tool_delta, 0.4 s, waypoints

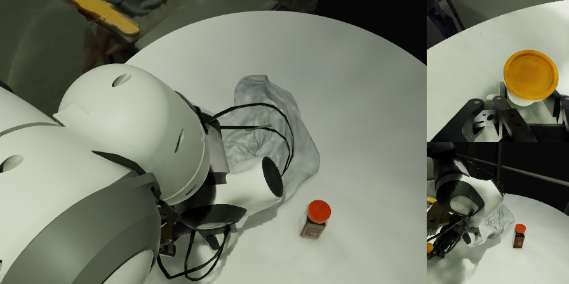R -146 848 297, -70 71 -1, -2 0 100, 42. Camera 873, 0 85 52, 100 0 0

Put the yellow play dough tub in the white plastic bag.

R523517450497500502459
